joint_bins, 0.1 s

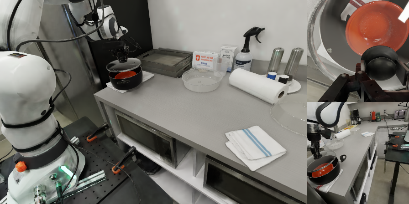R joints 33 44 6 -88 -11 149 7, 609 495 200, 24 18 -95, -63 78 0, 46. Camera 36 -470 562, 52 64 -56, 71 -69 -12

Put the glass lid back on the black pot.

128 128 128 128 128 128 128 23
